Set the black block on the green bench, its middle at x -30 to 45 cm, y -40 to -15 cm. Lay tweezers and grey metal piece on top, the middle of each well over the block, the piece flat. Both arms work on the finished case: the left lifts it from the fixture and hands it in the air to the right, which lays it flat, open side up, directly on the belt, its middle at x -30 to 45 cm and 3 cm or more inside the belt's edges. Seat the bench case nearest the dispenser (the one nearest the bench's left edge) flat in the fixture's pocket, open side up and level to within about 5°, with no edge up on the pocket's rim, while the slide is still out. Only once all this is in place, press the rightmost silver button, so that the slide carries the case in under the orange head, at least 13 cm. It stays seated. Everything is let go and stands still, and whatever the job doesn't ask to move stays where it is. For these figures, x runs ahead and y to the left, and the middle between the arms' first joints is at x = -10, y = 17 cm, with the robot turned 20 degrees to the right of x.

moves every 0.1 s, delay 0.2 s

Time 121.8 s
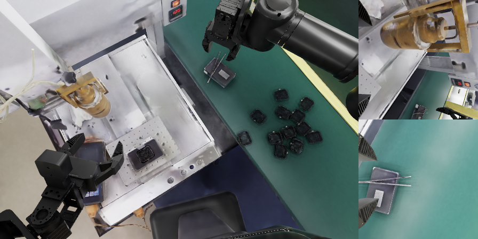C575 R531664345503600506590500456057e594599286 L452648278520554582598496479095e408626153

L501501498e500497498
hold
hold
hold
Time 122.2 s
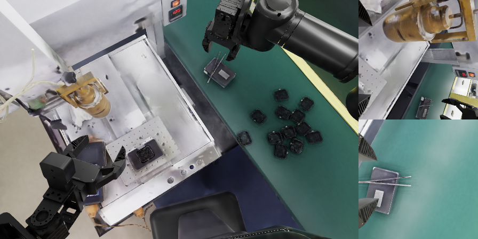C575 R531664345503600506590500456057e594599286 L454650276525555580596497472095e408623151

hold
L502500502500501499500e498499502
L505501509502503497500e496499505
L509503517504506495500e493498510
L513507520504510494500e490497514
L517512519505513495500e489496517
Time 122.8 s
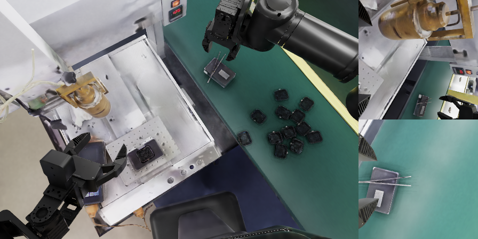C575 R531664345503600506590500456057e594599286 L456649278529552580595495469095e407622153

L520518515505516497500e488494517
L524526505504520499500e488492518
L523532494503522501500e489491517
L522539482501523503500e490490515
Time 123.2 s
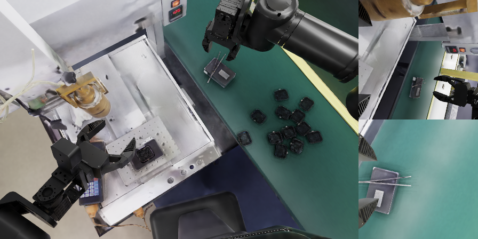C575 R531664345503600506590500456057e594599286 L464654285550543575585493448095e403620159

L519541473500523505500e491490513
L515539469499521505500e493491511
L510532471498517504500e495493508
L504520481498510503500e497496505
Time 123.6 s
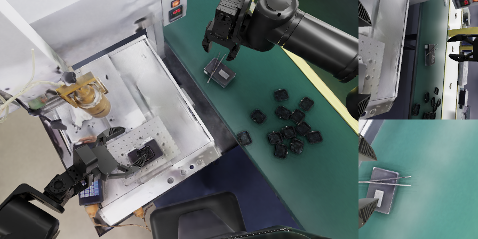C575 R531664345503600506590500456057e594599286 L473668276570544556562499422095e399616165

L500508493499503501500e499498502
L500502499
hold
hold
